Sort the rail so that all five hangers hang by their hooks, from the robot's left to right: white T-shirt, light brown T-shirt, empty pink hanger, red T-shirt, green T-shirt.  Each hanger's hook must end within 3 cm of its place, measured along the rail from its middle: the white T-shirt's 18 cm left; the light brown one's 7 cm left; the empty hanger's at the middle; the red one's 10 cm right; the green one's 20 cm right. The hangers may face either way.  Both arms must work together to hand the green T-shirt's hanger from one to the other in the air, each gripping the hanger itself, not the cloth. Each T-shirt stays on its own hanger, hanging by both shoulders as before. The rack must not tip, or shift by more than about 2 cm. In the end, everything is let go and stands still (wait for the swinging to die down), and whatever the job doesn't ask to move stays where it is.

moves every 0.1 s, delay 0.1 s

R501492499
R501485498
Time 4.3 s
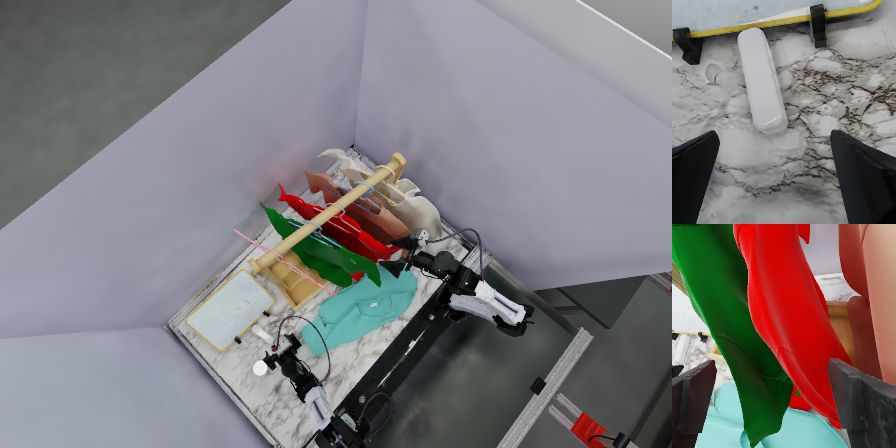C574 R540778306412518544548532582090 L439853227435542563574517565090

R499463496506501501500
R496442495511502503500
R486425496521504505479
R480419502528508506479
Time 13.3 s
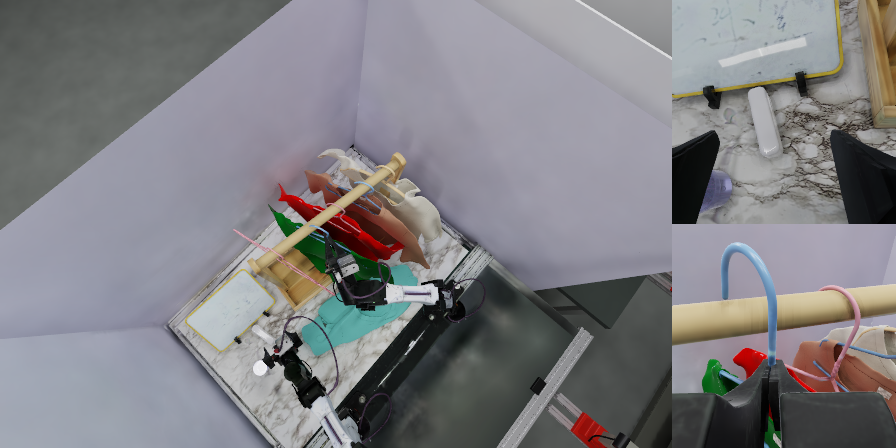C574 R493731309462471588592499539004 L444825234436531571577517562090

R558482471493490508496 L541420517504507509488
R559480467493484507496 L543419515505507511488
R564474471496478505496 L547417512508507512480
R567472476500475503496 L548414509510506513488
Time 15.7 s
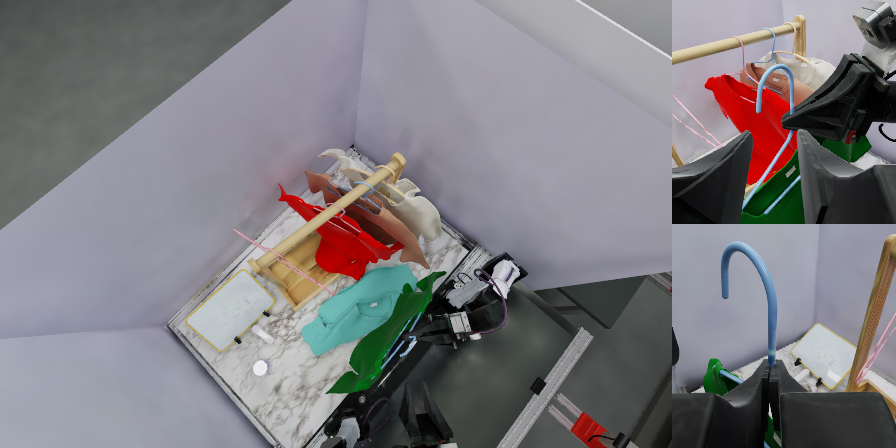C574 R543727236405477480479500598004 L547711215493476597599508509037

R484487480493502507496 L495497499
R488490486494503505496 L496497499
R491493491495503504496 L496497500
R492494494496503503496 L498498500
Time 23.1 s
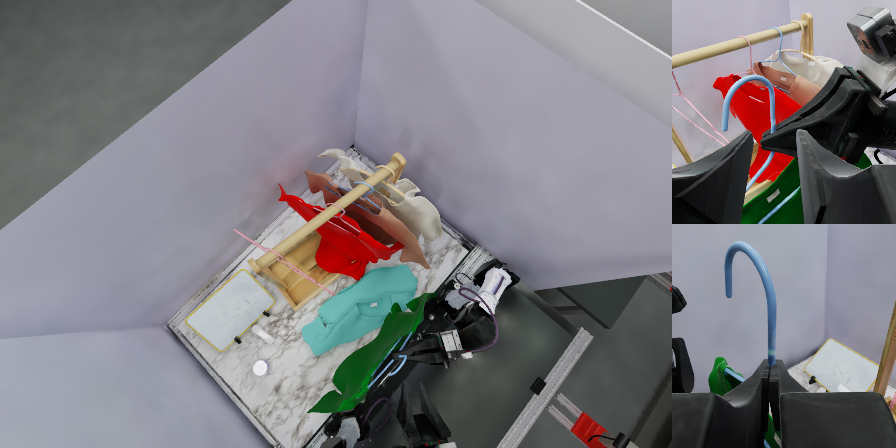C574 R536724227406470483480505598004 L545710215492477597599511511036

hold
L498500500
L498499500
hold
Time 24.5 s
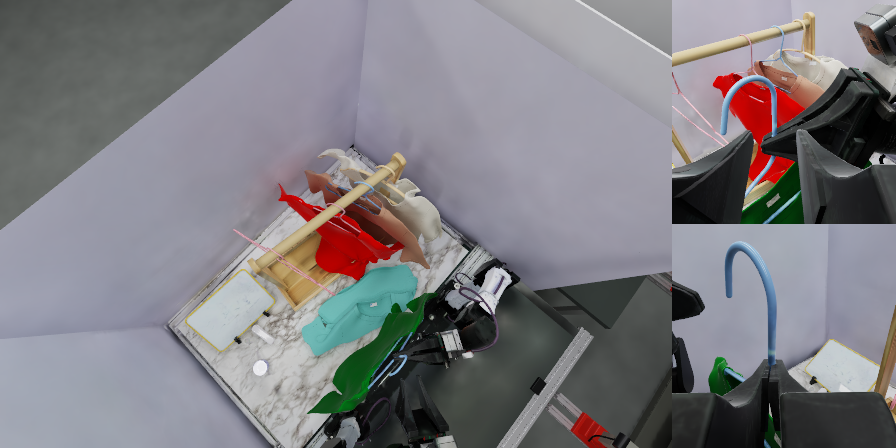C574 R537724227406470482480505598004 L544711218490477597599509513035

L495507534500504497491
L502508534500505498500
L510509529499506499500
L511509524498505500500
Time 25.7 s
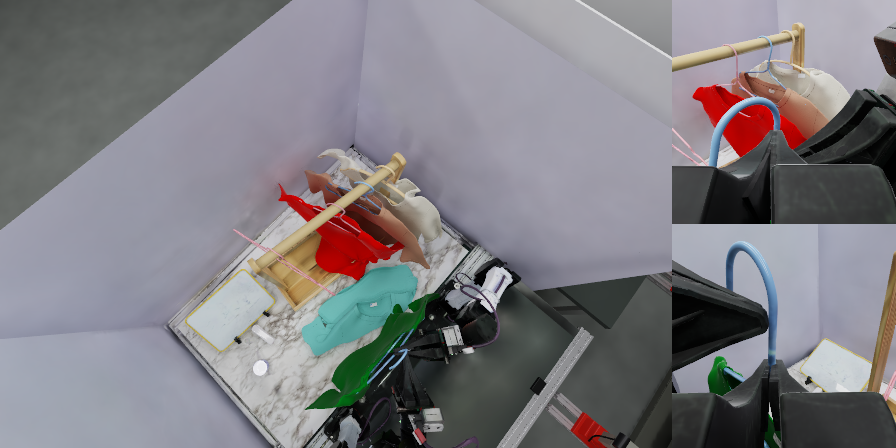C574 R537724230406470486483507598004 L542711231496474597600504505000

R499503490503497500496 L498510510497495502500
R499503490503497500496 L498510510497495502500
R499503490503496500496 L498510510497495502500
R499503490503496500496 L498510510497495502500
R499503490503496500496 L498510510497495502500
R499503489503496500496 L498510509497495502500
R499503489503496500496 L498510509497495502500
R499503489503496500496 L499510509497495502500
R499503489503496500496 L498510509497495502536
R499503489503496500496 L498510509497495502536
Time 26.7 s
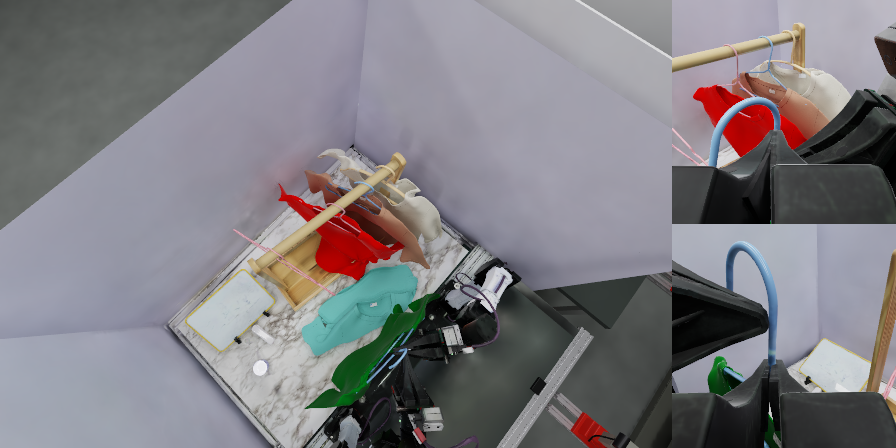C574 R537724230406470487484507598004 L542711231496474597600505505003

R499503489503496500496 L499510509497495502530
R499502500 L500507505497497501500
R502498505 L499503501
R501498504 L499503501
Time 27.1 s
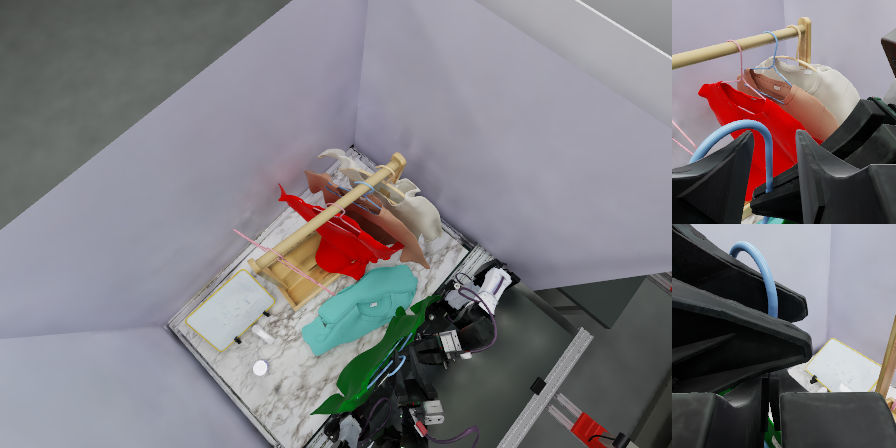C574 R536725226406471481479505598004 L542713233493476597599506508035

R502498504 L500503501
R502498504 L502499496500499501500
R502497504 L505495491502499502500
R502497504 L508490477503499503500
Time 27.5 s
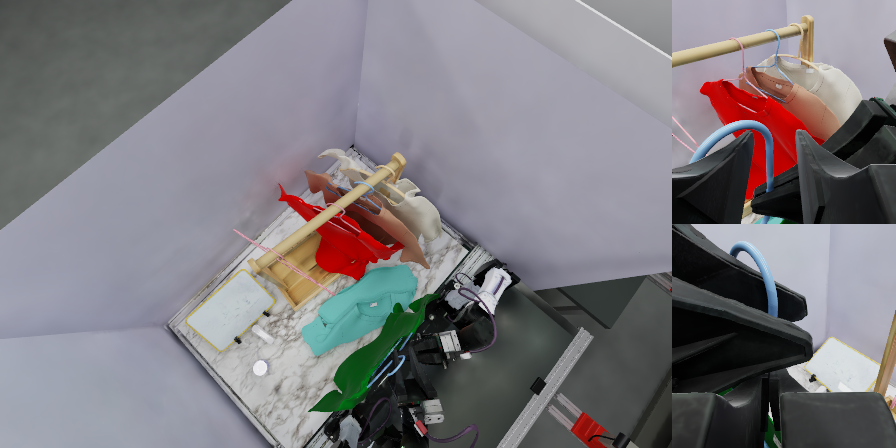C574 R536725226406472481479504598004 L541713233492477597599506510035

R502496504 L510484465505498503500
R501496507498503501496 L509485455503500503500
R500496508498503501496 L499486452501498501500
R498498513497506500496 L493488459500500499500
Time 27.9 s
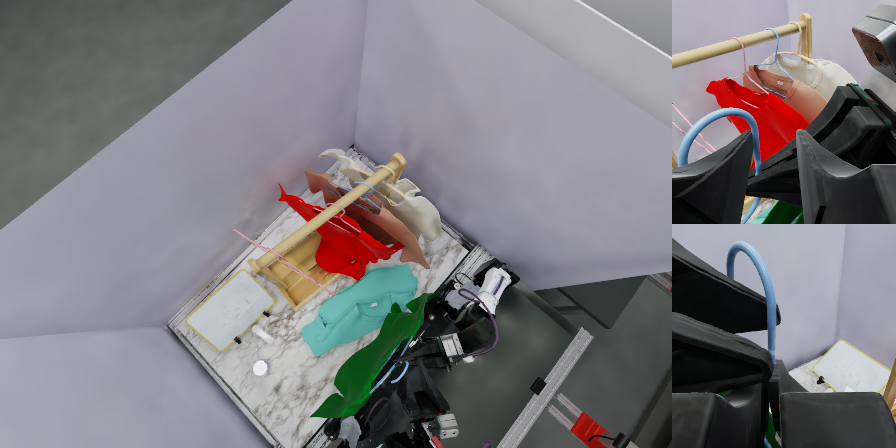C574 R538725223408471475473502596004 L547713225492476597599511511036

R496499515497507499497 L489490468
R498499509498504499497 L479491481500497496500
R500499504 L477489488501498495500
R501499501 L478488491502499495500
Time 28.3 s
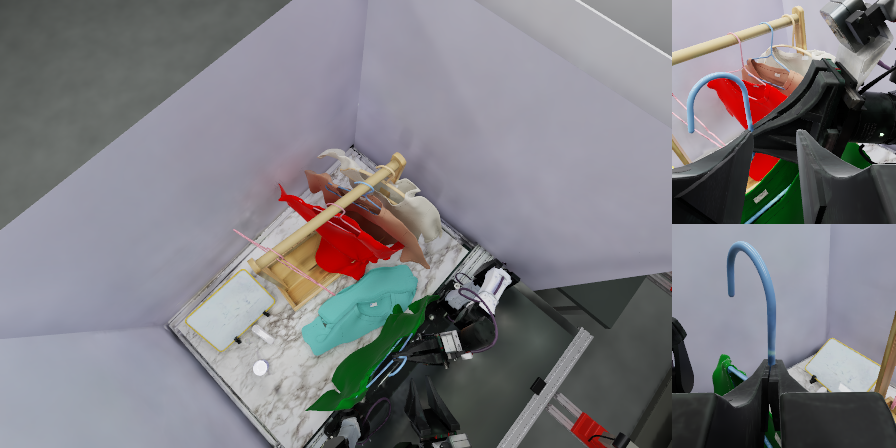C574 R536725226406471482480504598004 L551713217493479597598515511036

R502499500 L482487492503501495500
R502499499 L483487492504502495500
R502499499 L484487492504502495500
R502499499 L486487493504502495500
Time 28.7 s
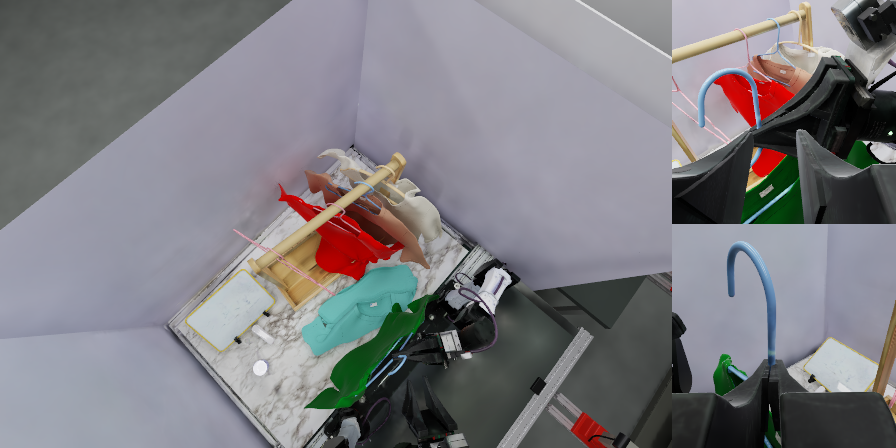C574 R536725227406471483480505598004 L548713217491480597598514512036

R501499499 L491490495503502496500
R501499500 L500495498
L506498501
L508500502
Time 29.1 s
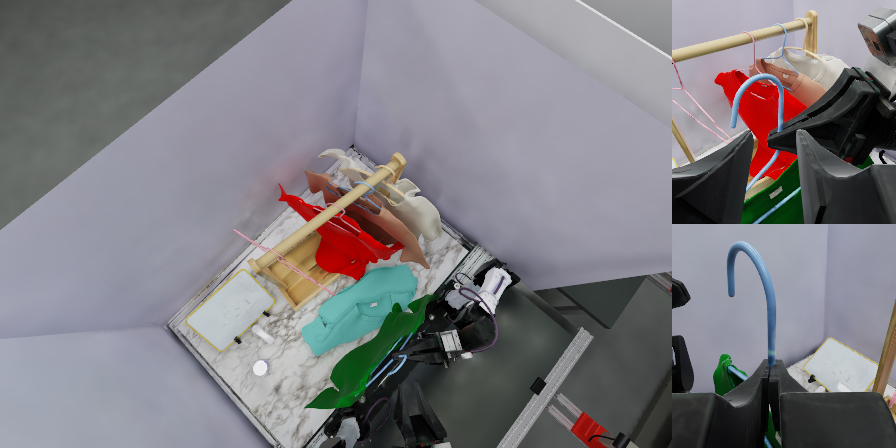C574 R536725227406471482480505598004 L543710215490478597599508512036

R501498499 L507500502
R501498499 L507500502
L505500501
L503500500
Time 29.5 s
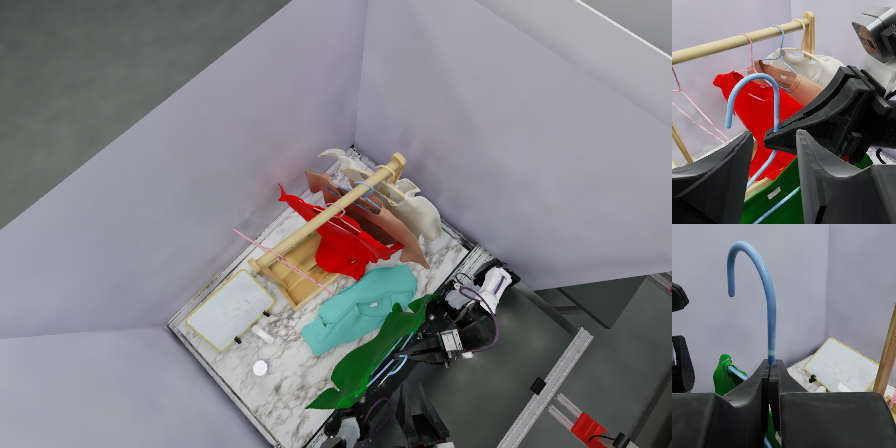C574 R537724227406471482480505598004 L545710215491477597599509512036

hold
hold
hold
L498500502
L498501504
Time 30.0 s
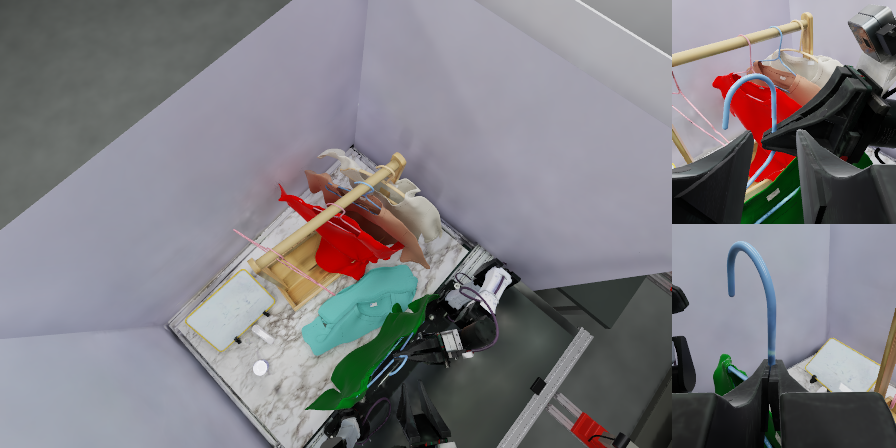C574 R537724227406471482479505598004 L545710215491477597599510511036

L497502509501501499500
L495504515501502498500
L492507524501503497493
L490508530501505496493
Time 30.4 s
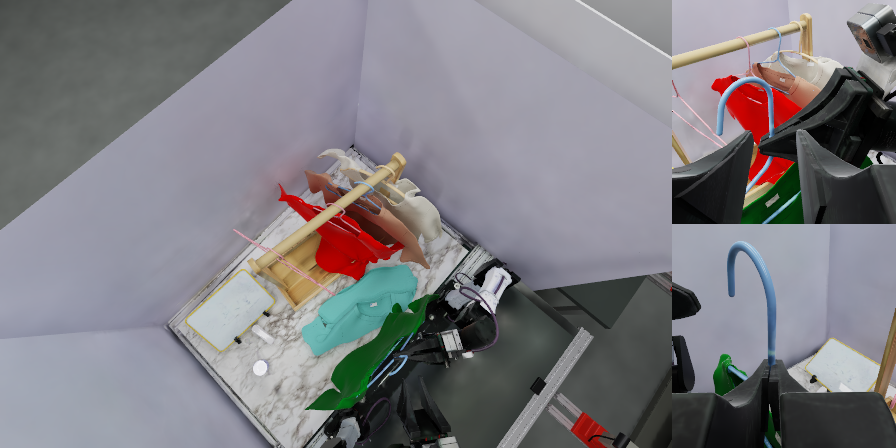C574 R537724227406471482479505598004 L545711218492476597599511511035

L492508533500506496491
L498508533500507496495
L504507527499507496495
L509507523499506497500
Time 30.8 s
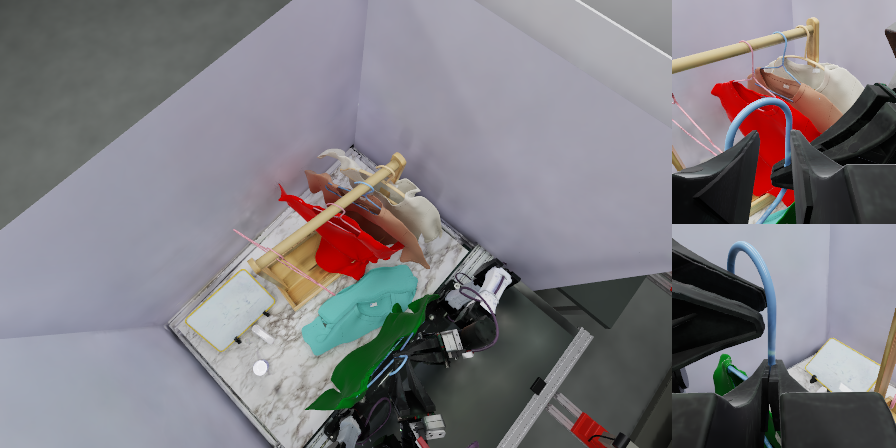C574 R537724227406471482479505598004 L540712228492475596599509511026

L509506515499504498500
L504503509499502498500
L498499503500500497488
L496499503500499497488
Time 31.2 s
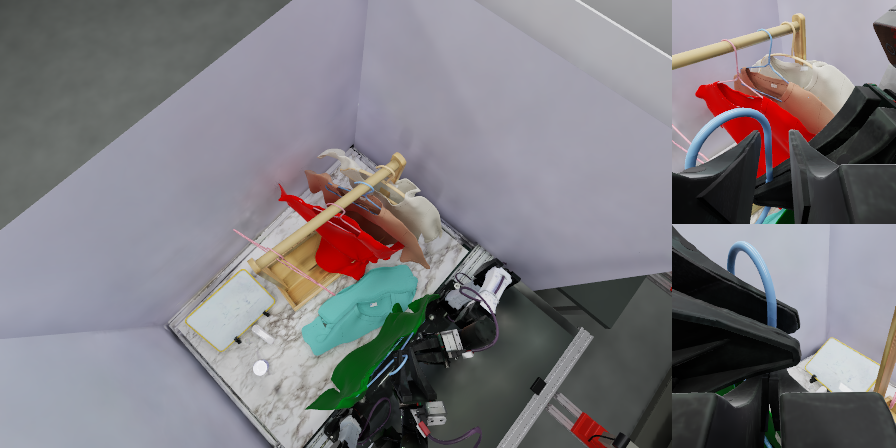C574 R537724227406471482479505598004 L543714233497477597599510505023

L495500503500498497479
L496500503501498497486
L498500503500499497493
R499501499 L500501503
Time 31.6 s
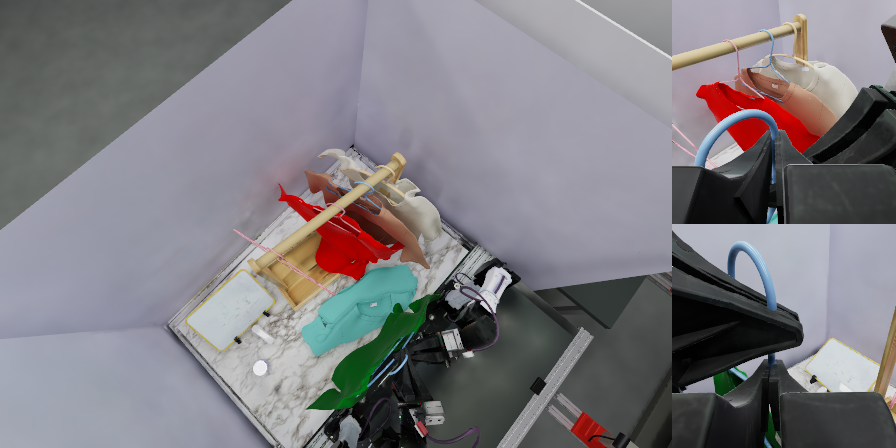C574 R537724227406471482479505598004 L542713233497477597599509506004

R498501499 L500501503
R499501499 L500501503
R499501499 L500501502
R499501499 L500501502
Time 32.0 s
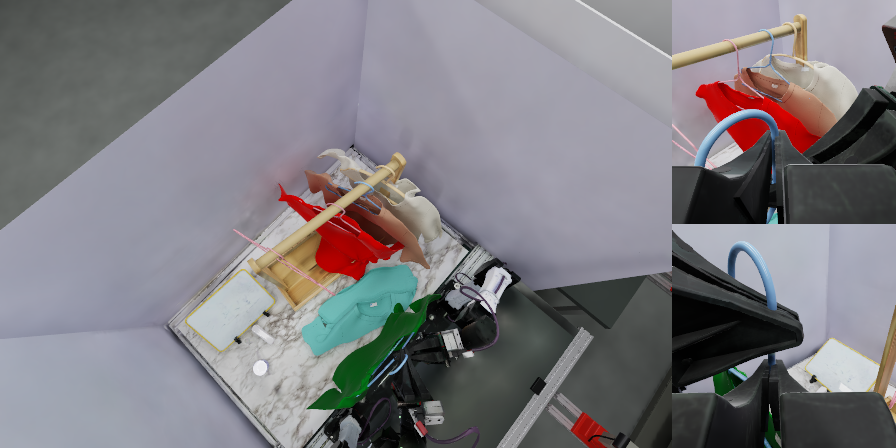C574 R537724227406471482479505598004 L542713233496477597600508506004

R499501498 L500501502
R499501498
R499501498
R499501498
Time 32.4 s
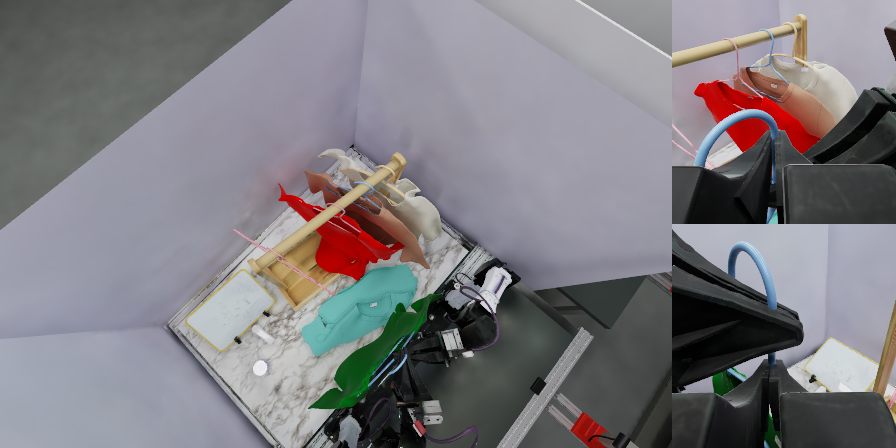C574 R537724227406471482480505598004 L542713233496477597600507506004

R499501498
R499501498
R499501498
R499501498
R499501498
R499501498
R499501498
R499501498
R499501498
R499501498
R499501498
R500501498500500500520
R501501498500500500520
R501502498500500500518 L497500500
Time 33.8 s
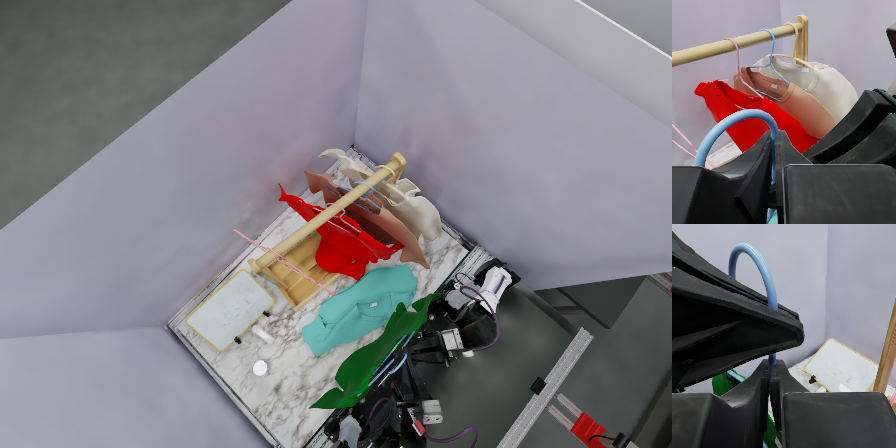C574 R537724227406470483480506598014 L542713234495477597600505506004

R501503500 L489500497
R501504500 L478501494
R501503500 L468500491500500503496
R501503500 L455500480499499504496
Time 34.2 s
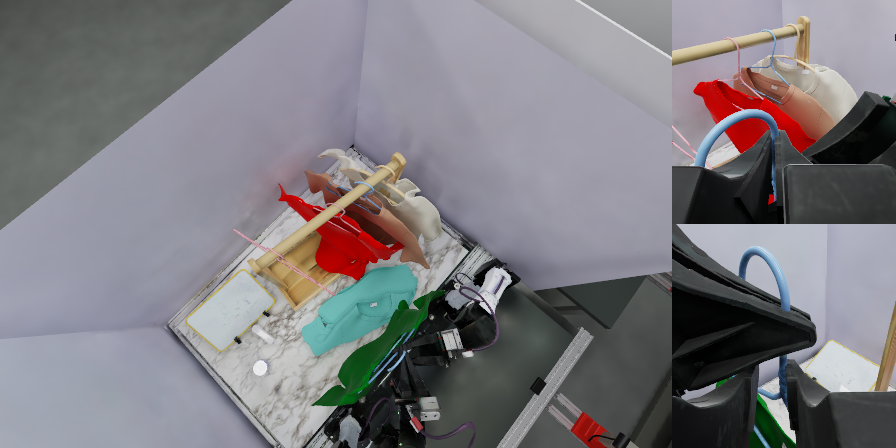C574 R536724227406470483480506598023 L540713235495476597600504506004

R502502500 L442497470499496503496
R496500504501502500500 L429495460499490502496
R488499508502505500500 L425491452500487501496
R468501522503514500500 L431488447502488500496
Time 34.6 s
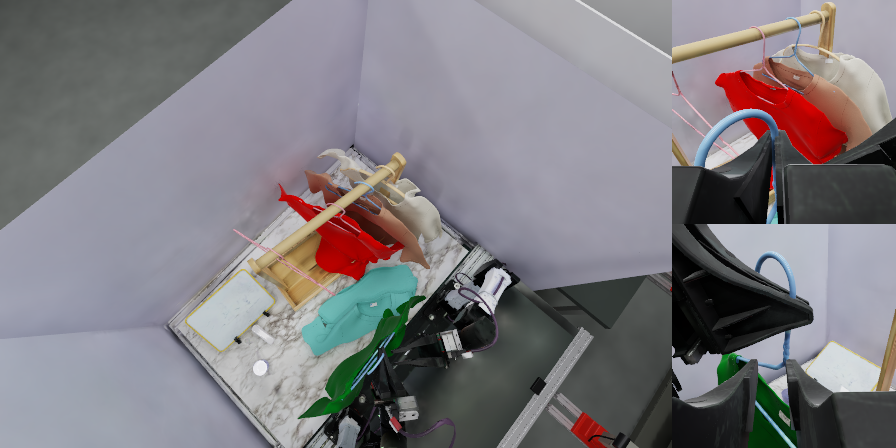C574 R536723227407469482480506598024 L526716232489480597599507513004

R450501534504522500500 L434487446502487500496
R438500550504529501504 L435486447503483501496
R435499560505532502500 L436486447503480501496
R440498571504533503507 L439486449503477502496
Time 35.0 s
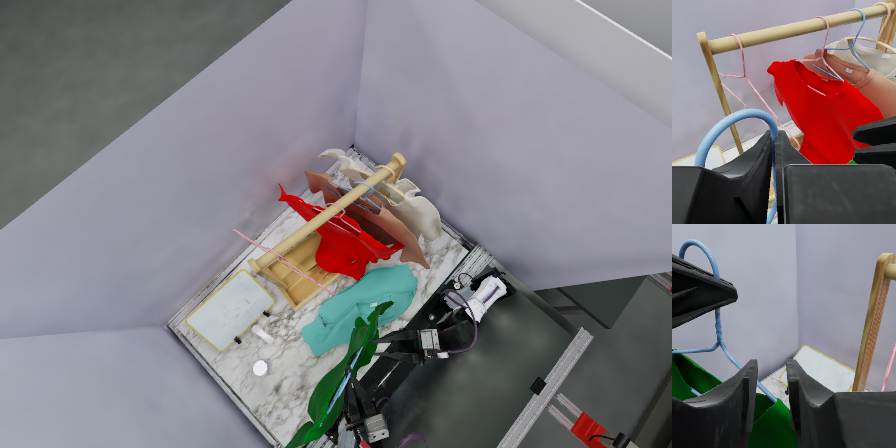C574 R520726234405469498498502600026 L505715221472482594595508530004

R444497577504533503500 L440484450503474503496
R451499581503532503507 L446483453503473503496
R455500583503531503505 L450482457503472503496
R456507582502527502505 L454481459503472503496
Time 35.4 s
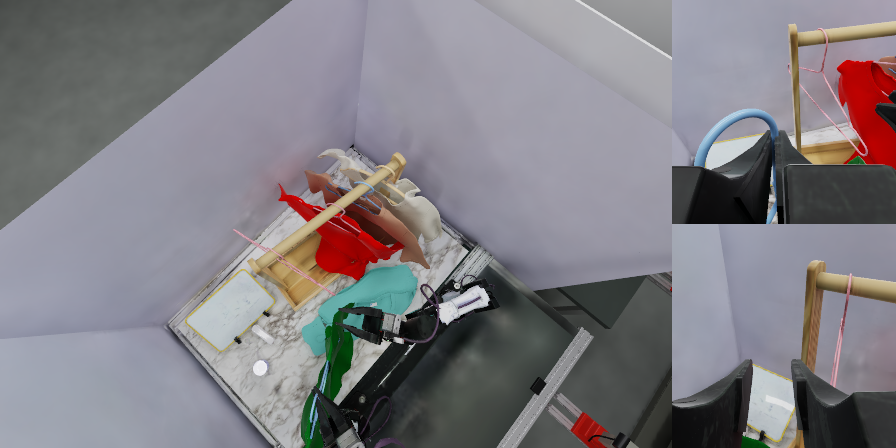C574 R498728255409466524526498596034 L486712209445481581582508557004

R454512579502523502500 L454482464502471504496
R448519568501516501500 L456484465501471504496
R441523557501509501500 L458484463501471504496
R439520546500504501500 L467483462502476504496
